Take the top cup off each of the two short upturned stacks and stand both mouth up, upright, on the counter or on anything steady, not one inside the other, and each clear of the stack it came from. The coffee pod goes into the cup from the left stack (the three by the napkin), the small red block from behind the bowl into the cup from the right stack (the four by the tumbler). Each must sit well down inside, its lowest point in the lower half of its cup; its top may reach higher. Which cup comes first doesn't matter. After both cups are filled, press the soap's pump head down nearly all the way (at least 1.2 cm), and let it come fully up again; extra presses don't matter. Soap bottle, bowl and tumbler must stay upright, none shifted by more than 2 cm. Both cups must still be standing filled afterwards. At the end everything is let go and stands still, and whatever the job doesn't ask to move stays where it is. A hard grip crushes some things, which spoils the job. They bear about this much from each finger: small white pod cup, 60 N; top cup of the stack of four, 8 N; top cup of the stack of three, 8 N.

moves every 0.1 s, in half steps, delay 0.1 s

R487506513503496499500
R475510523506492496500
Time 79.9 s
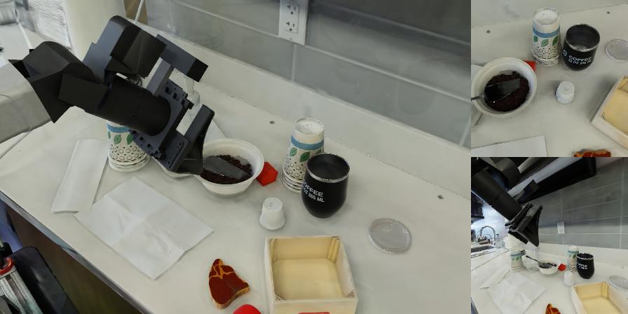C540 R483621392557567547564500423074

R456520542511484493500
R440536554513480494500
R437548561515478494500
R440548566517478493500
R456540555515484494500
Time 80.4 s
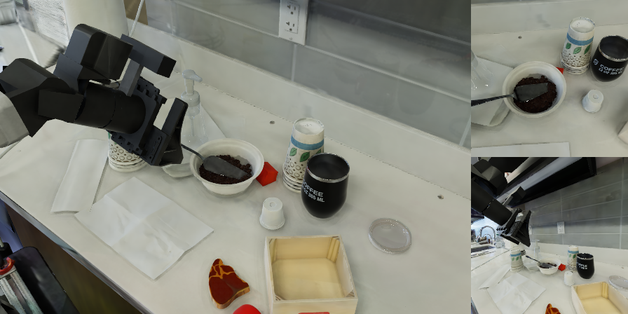C540 R473623401553560560574502433074

R458536556518482491500
R456536557522480491500
R461536546518482491500
R458536549520480492500
R456534557523476489500
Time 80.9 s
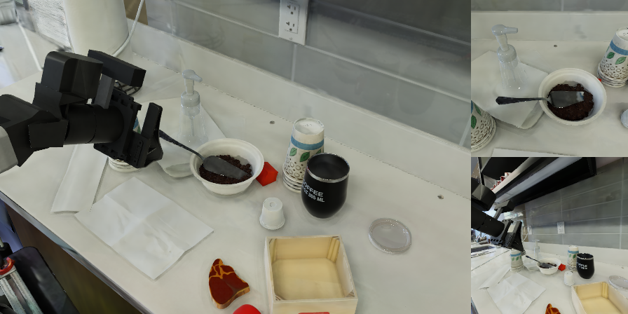C540 R463629410547549574583504445074

R464532545518480491500
R456532549515476492500
R451528557518474489500
R449530552516474491500
R442538554515474492500
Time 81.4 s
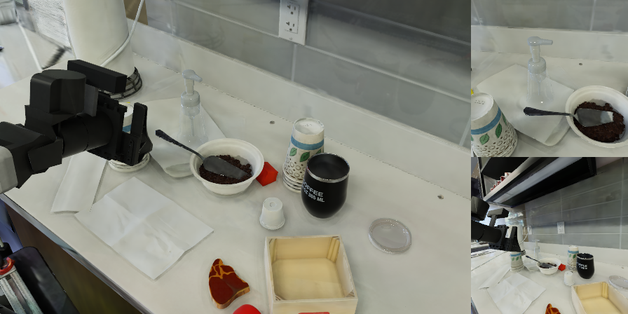C540 R455633420540536584590504456074

R445532556516476491500
R444532559516474491500
R463534542507482492500
R471540537503486492500
R470542532500486494500
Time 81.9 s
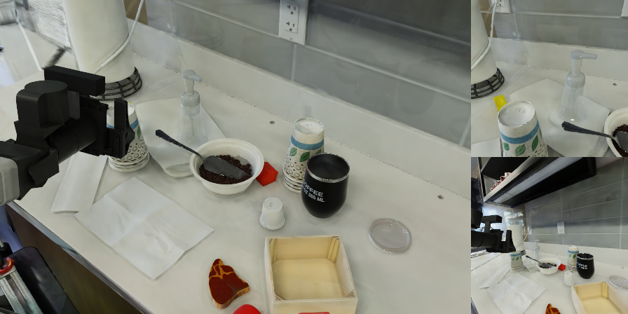C540 R446633429529523593595504469074

R468550532499486496500
R473554525497488497500
R477554520495492496500
R478550516493492496500
R480550515493492496500
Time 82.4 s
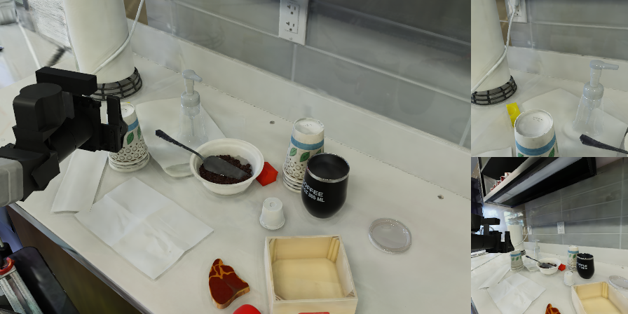C540 R441634434524517596597503475074

R485554514492494497500
R485558512491494497500
R484558509491494497500
R488556504488496498500
R491554501488496498500
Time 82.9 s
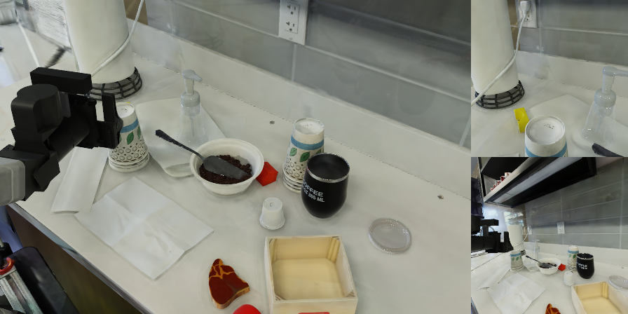C540 R438634437521514597598502479074

R494554498487498500500
R494554498485498499500
R494556498485498499500
R494556498485498499500
R497552497487498500500
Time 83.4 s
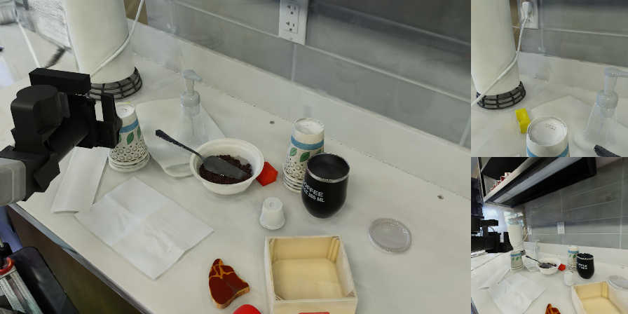C540 R438635438520514597598501479074

R499534497492498499500
R501510498
hold
R500496500
R500496500
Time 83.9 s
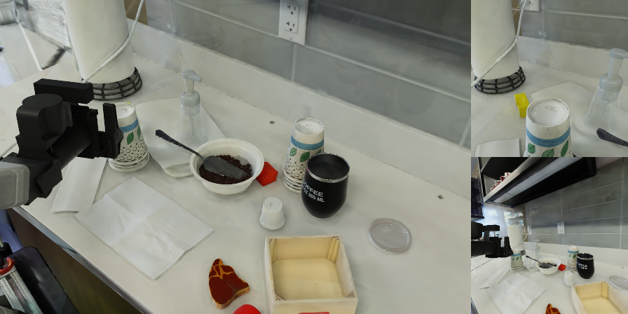C540 R438641437520519596598500480074

R502496501
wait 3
R503500511
R503502522
R506504540
R507498553
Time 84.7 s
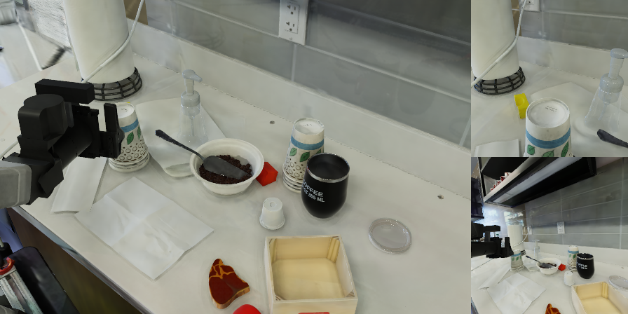C540 R438643438520520596598500480074

R511484569
R512468578509500499500
R507462561511500497500
R507468555511502499500
R506474551509500499500
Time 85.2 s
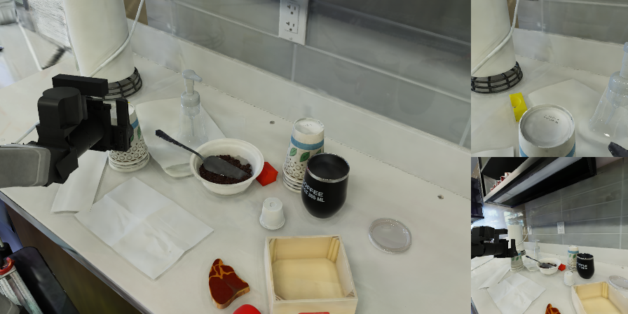C540 R440646448520523595598500480074

R505478548507500498500
R504482546506500500500
R504480539509500499500
R504480539509500499500
R501478534507500498500
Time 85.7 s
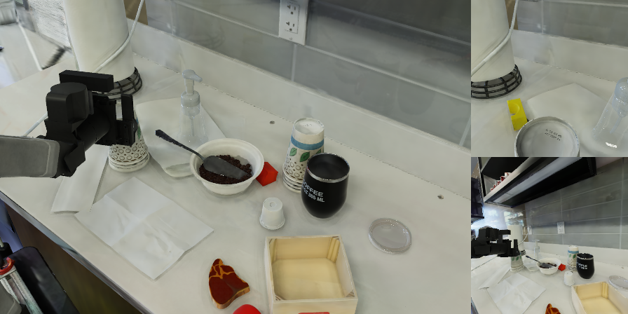C540 R441648454520522596598500480074

R502478532506500500500
R502476532509500499500
R502482532506500500500
R502486530506500500500
R500482525
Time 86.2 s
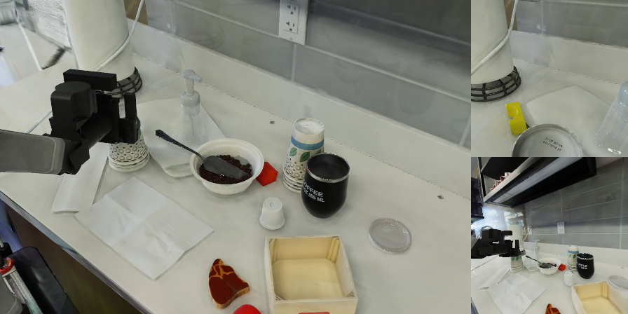C540 R442649457520522596598500480074

R499478521506500500500
R500474519506500500500
R500474519506500500500
R500476519506500500500
R501478517506502500500
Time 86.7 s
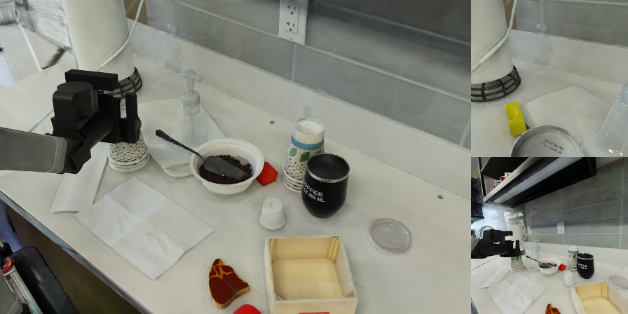C540 R442649458520521596598500480074

R500482513
R497490508
R499496504
hold
hold
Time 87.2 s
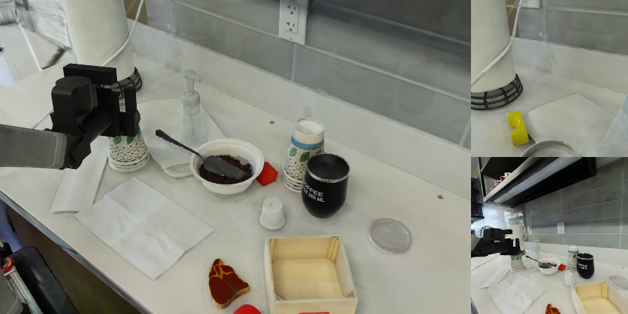C540 R441647460519519596598500481074

hold
hold
hold
hold
R500500500500500500495
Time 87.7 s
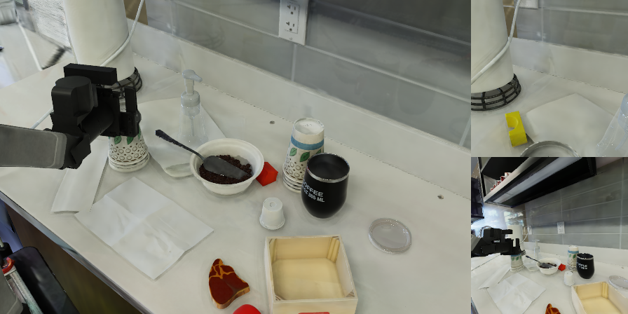C540 R442647460520519596598500480074

R500500500500498500495
R498500499500498500495
R498500499500498500495
R500500500500498500495
R500500500500498500495
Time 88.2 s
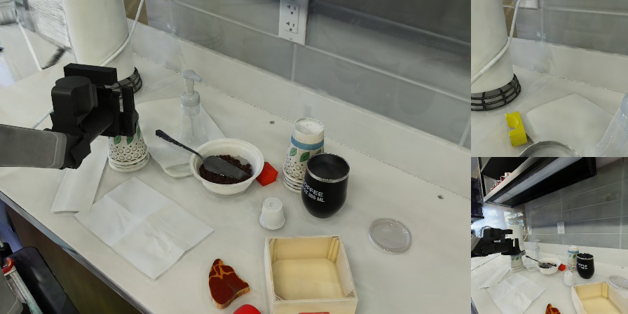C540 R442647460520519596598500480062

R500500500500500500495
R500500500500500500495
R500494500500500500495
R500488500500500500495
R500470500500500500495
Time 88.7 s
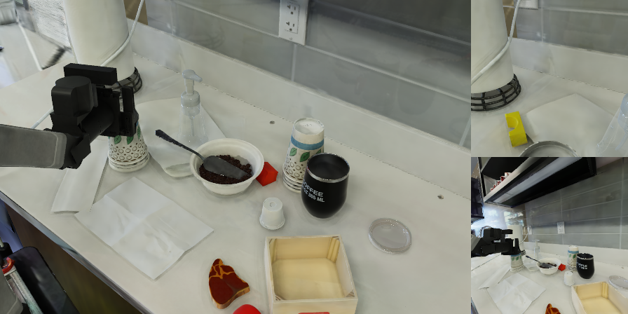C540 R442646461520519596598500480061

R501458498497500501509
R500438494
R497422489493500502500
R497398484493500502500
R496380480494500500500
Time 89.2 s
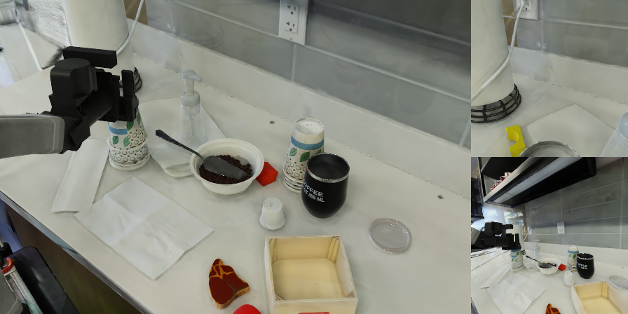C540 R442637463520519596598500480062

R500374475490498499500
R503382467484498499500
R508412458474494496500
R511440449465490492500
R515492436452484486500
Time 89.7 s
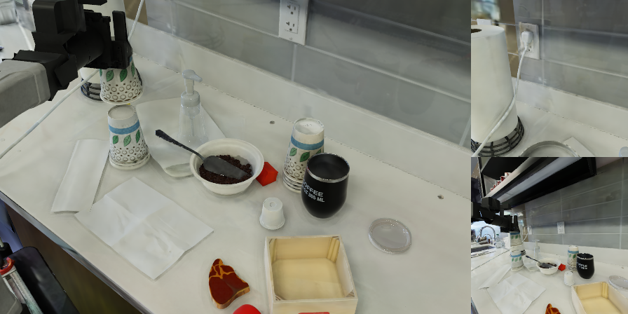C540 R443608464520517597598499480062

R518532428441480480500
R511578423433476480500
R503606421427472478500
R498616417427472478500
R499608415432470477500
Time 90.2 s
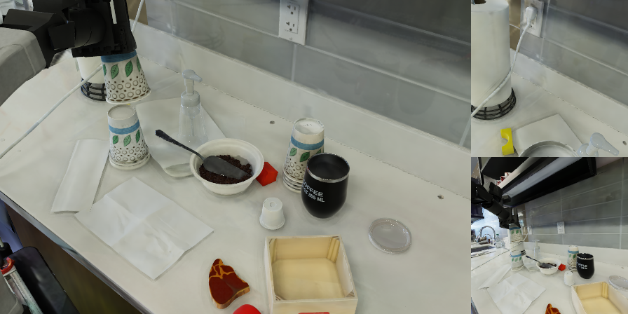C540 R447606454515538591598483490062

R500594413436470476500
R503582415440470478500
R503578415441472476500
R504576413441472476500
R505578411441472476500
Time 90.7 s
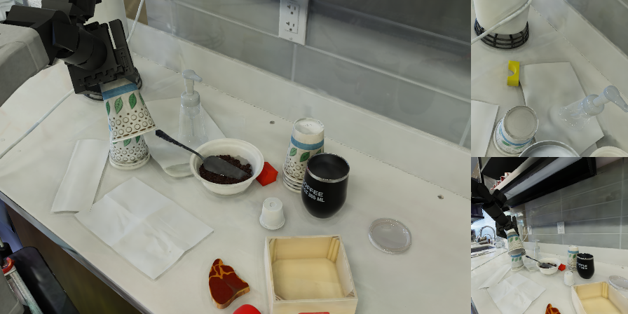C540 R447620442510564576595470512062

R507576410441472476500
R510574408441474474500
R512578407439476473500
R514586403437476473500
R508594399436474472500
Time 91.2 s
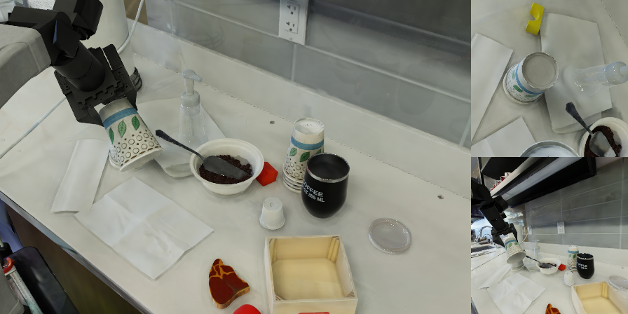C540 R449629430511581558587464534062

R505598398434474471500
R504592400436472472500
R505560422455480478500
R509554423457480477500
R510556421457478477500
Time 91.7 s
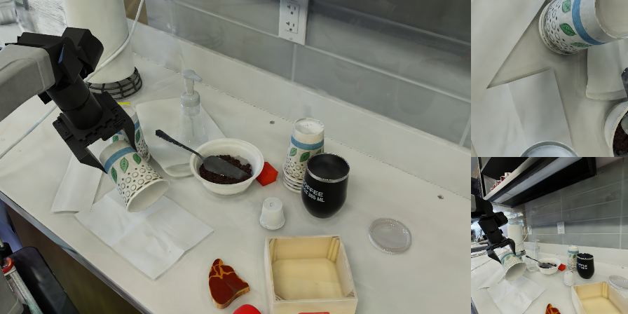C540 R449645417516593532576468556062

R505546430463482479500
R505546428461480478500
R507542429461478477500
R507536435467482480500
R508536439470482482500
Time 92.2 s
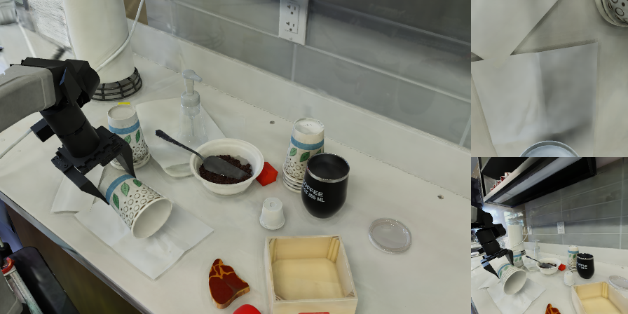C540 R449656407523596512567475570062

R509530448475484481500
R508530452478484484500
R506528462484486486500
R508522475489488488500
R509522480491490489500
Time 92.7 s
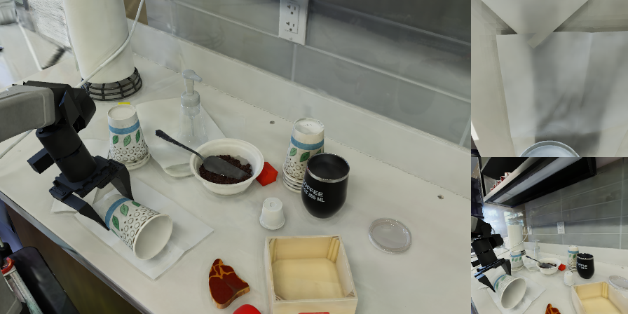C540 R450664400529596499561482577062

R506518483492490491500
R505518485494492492500
R504518487496492494500
R504520489496494494500
R504522489496494494500
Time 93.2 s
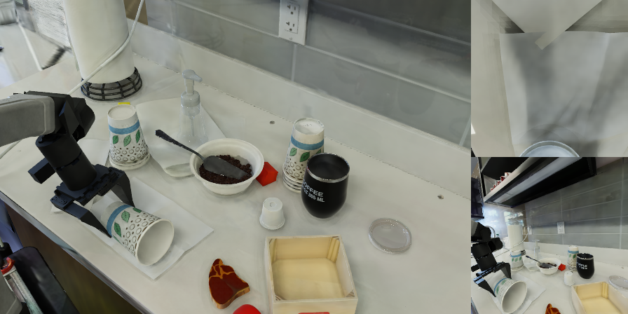C540 R450667399532595499559481578062

R504522489495494496500
R503518486495494496500
R503514486495494496500
R503512484493494496500
R503510484492494497500
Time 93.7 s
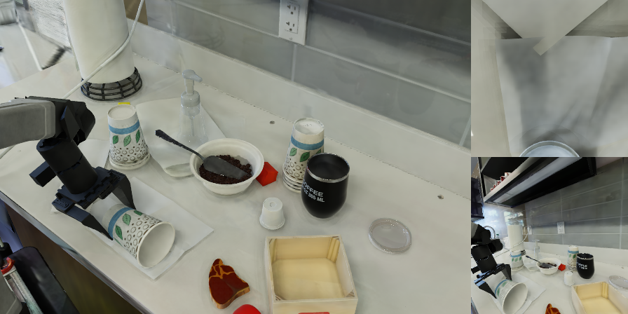C540 R450669399532595500559480578062

R503508484492494497500
R501508484492494497500
R503506486492496497500
R501502490
R501498496
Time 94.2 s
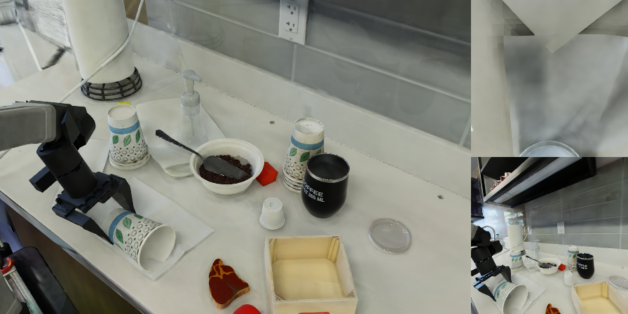C540 R450670398533594498558482580062

hold
hold
hold
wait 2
R499498497500500500514
R499498497500500500512
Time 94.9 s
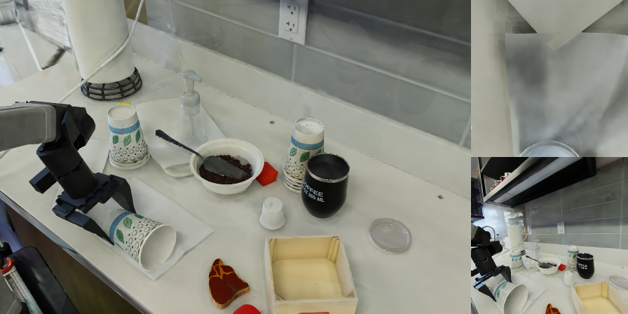C540 R451670398533594498557482580064

R499498497500500500507
hold
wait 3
R496488499501500503500
R492478499503500503500
R488458498509498511500
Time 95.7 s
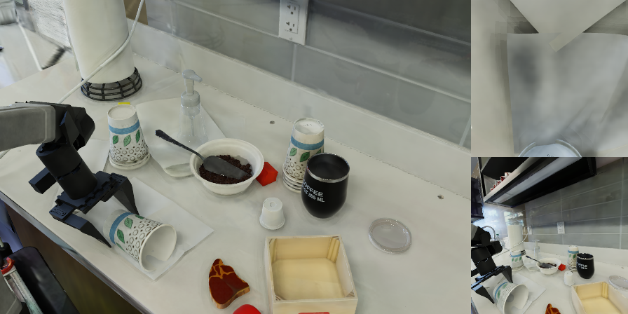C540 R450670397533594497557482580074

R485442499516496520500
R485428499525494532500
R487420502530492542500
R486420497531488546500
R482424496530484550500
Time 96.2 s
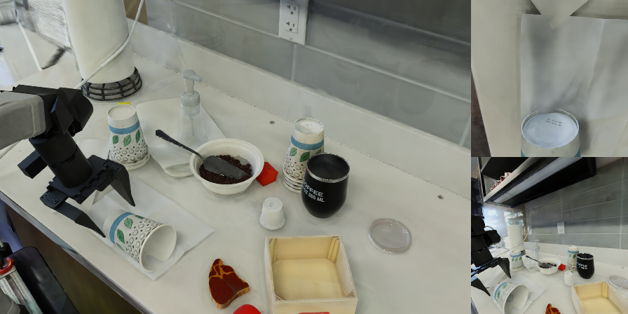C540 R450658395524597509557479579074

R477450501525516546500
R475474504518550542500
R476494509514594541500
R480502508513628544500
R486506510512650546500
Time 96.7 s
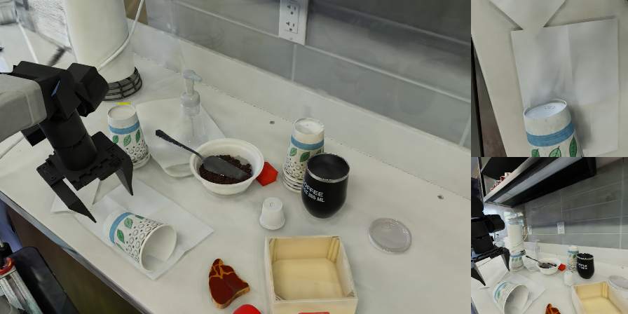C540 R449650394508598520577481560074

R486502510513662544500
R483500513513666544500
R482498515513670544500
R484498516512670546500
R485496518513670544500
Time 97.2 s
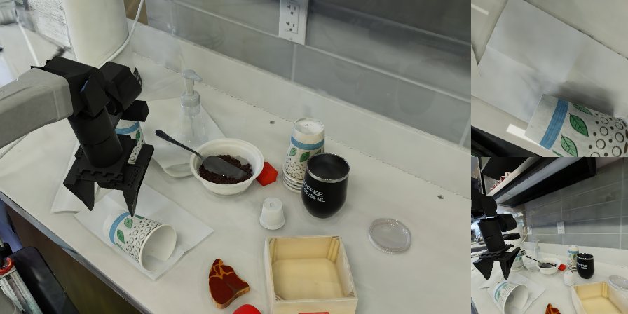C540 R449651392507598519595499470074

R488496523514670545500
R487496525514670545500
R487498521514670545500
R487496519514672545500
R491490520516666541500
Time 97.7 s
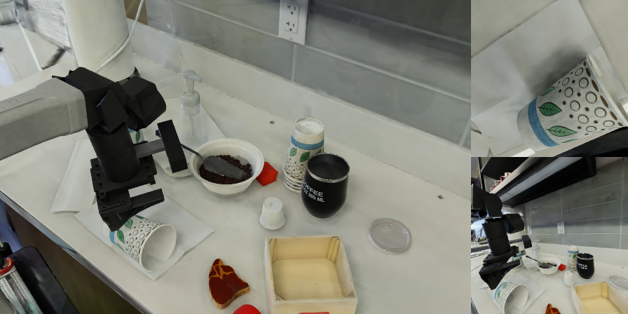C540 R448652392506598517523515404074

R496488524517662537500
R497490522513616530500
R501492522512574521500
R504492520510542514500
R504494514507524511500
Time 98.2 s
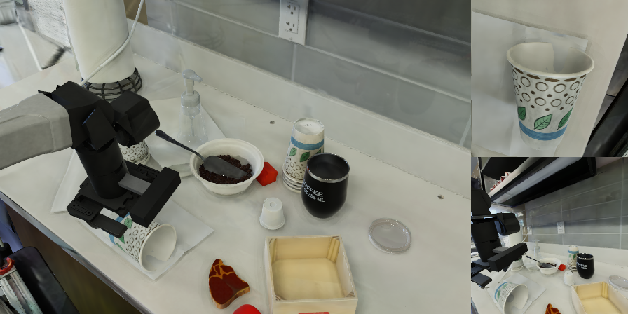C540 R447651394506598518452519414074

R502494513508516509500
R503494511508512509500
R501494511506508506500
R499496508505504504500
R500498506
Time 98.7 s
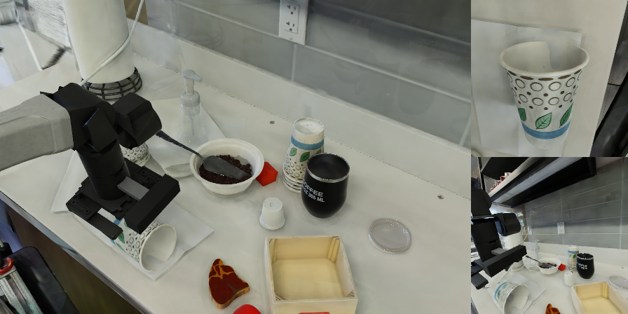C540 R447651395504598520444518419074

R501498504
hold
R504500501
R504500501
R504500501
R504500501
R504500501
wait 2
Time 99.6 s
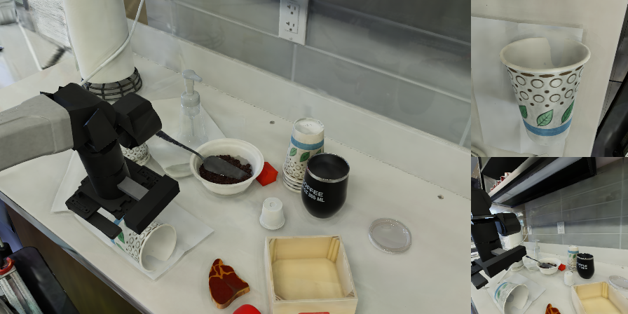C540 R447651395503598521443519420074

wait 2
R504512501
R508522503
R509540503
R509554503497496501500
R508564507
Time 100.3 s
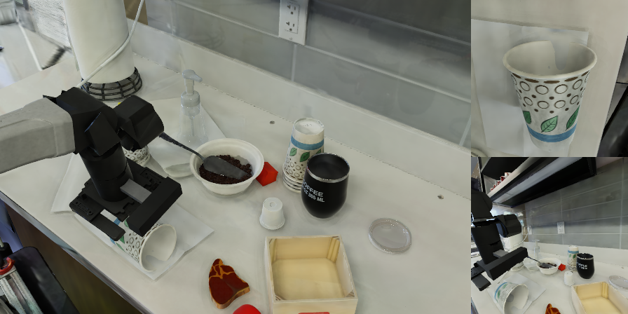C540 R448653396504597522443520421074

R511564510
R509550510
R507544511
R505538510
R502540507
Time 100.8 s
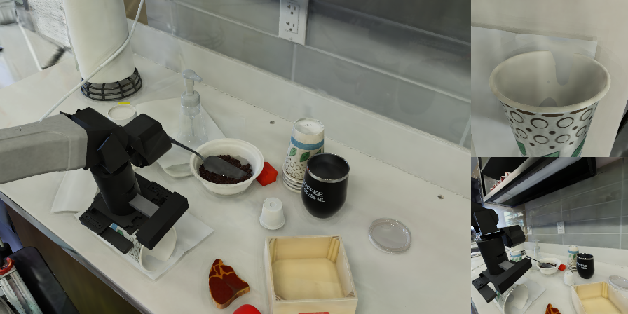C540 R450661397504597522443520420074

R499534504
R497530503
R497530503
R495534503
R493536502494498504500
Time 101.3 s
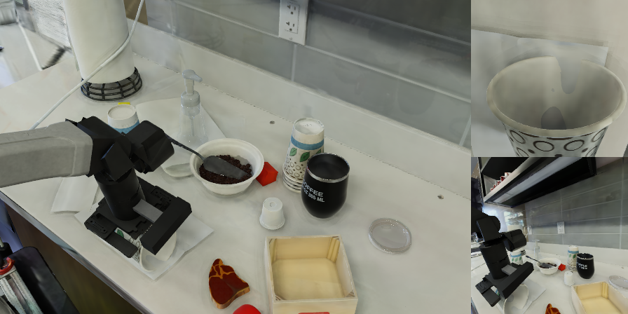C540 R451665398505597523444522420074

R493534502495498503500
R494528500
R494522500
R492518499
R492516497494498504500
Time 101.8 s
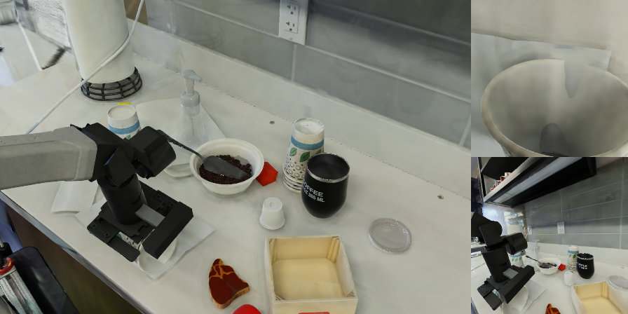C540 R451668399505597523444522420074

R491518497494498504500
R491516497494498504500
R491514497
R492508497
R494506498
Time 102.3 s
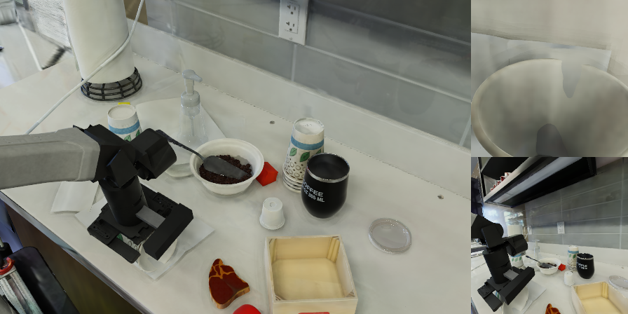C540 R451669399503598522444520420074

hold
hold
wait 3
R501500498500500500495
R503500499500500500495
R503500499500500500495
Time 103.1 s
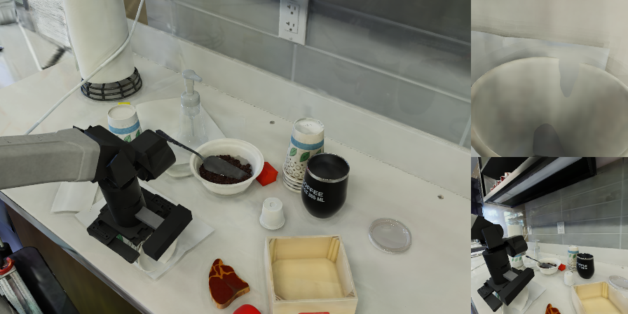C540 R450670399503598521444519419069

R503500499500500500495
R503500499500500500495
R501500498500502500495
R501500498500502500495
R501500498500502500495
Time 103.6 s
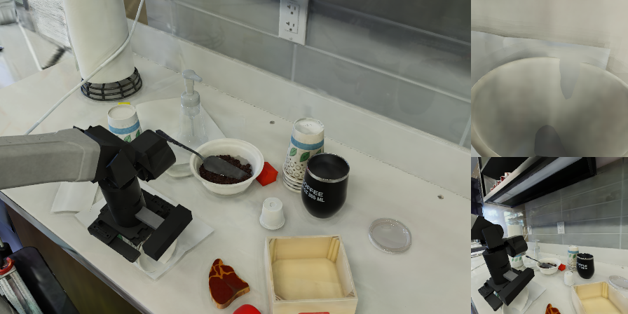C540 R450670399503598521444519419065

R500490500500500500509
R502482501
R506468508500496494500
R510454514501494490500
R520436530502488482500
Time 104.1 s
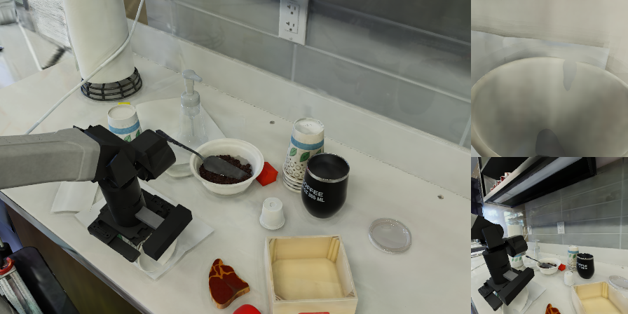C540 R450669399503598521444519419066

R526428542503480473500
R528436547501474466500
R532448544499470460500
R528464537498468457500
R530472537499466453500
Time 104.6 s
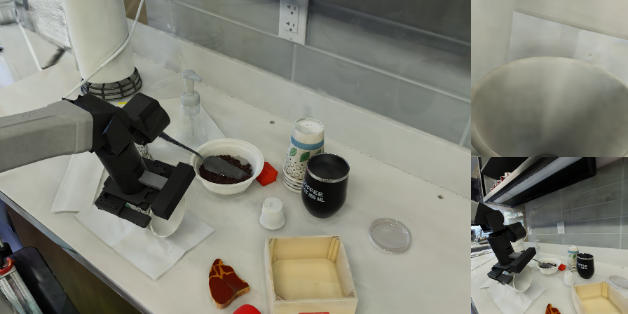C540 R454659407515596525459529414066

R533478539504466451500
R534478543507466448500
R534480543510466446500
R530486537508464446500
R526484534508464446500
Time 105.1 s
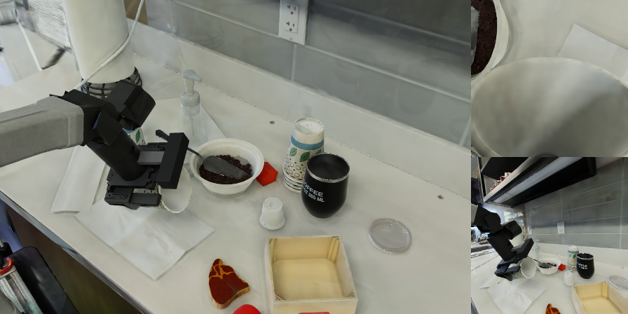C540 R457660413532590530486536408066

R528474537513464443500
R528466541515464442500
R528462543515464442500
R529462546515464442500
R527460545515464444500
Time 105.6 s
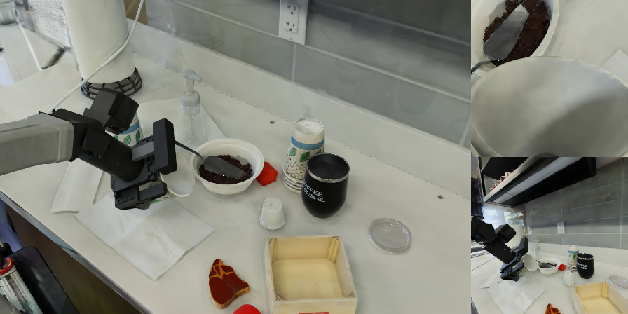C540 R459663418547578541517537409066

R526460542517466444500
R526458542517464444500
R523458539517464442500
R519458538517464442500
R514460534517464442500
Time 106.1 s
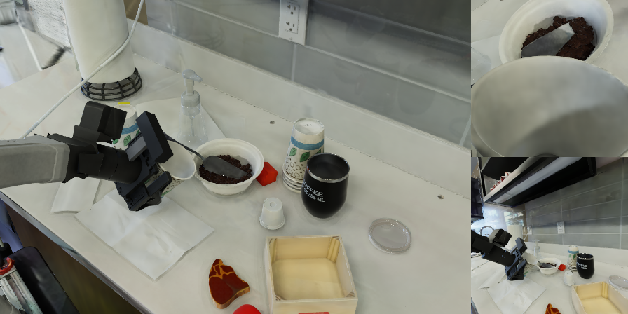C540 R461666423555563554546531417066

R511458531519464443500
R509458528519464443500
R508456528521462444500
R502454530521460444500
R499456534520458446500
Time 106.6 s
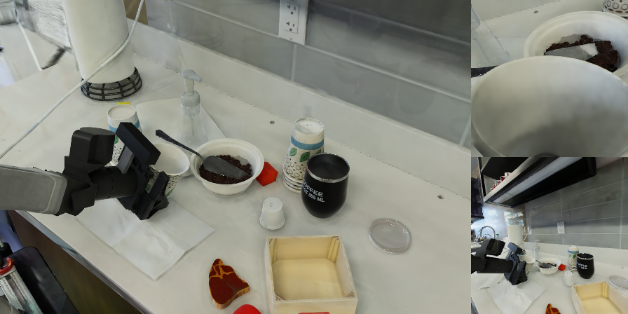C540 R463670423558546567568517429066

R497460533521462450500
R497470533519466456500
R497482528513474467500
R498486525513480475500
R499482523513484481500
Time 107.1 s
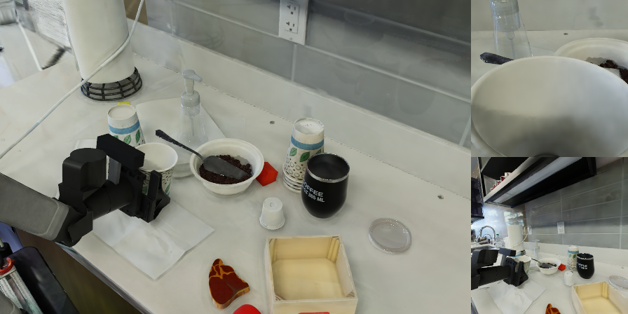C540 R462671425554530579582503443066

R500484519511488487500
R499490515508490490500
R500494513507492492500
R499500508506494494500
R500498506506494496500
